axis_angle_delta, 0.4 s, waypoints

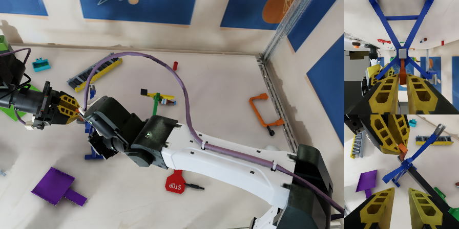R 277 93 159, 48 47 -74, 71 -71 0, 25. L 338 161 170, -2 -90 -44, 100 -2 0, 11. Camera -1 -2 699, 53 -14 -84, -8 -99 12

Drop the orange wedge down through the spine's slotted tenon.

right position: 0.0 0.0 0.0; rotation: 0.85 -0.52 -0.01 0.1; gripper: 2.6
left position: 0.1 0.0 -0.3; rotation: 0.42 -0.13 -0.90 0.2; gripper: 0.0
